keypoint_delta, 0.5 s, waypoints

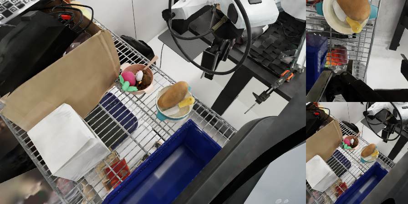R 164 400 305, 6 99 -14, 59 8 80, 76. Camera 611, 0 89 45, 100 0 0

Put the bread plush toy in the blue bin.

R433565497553505508427499536
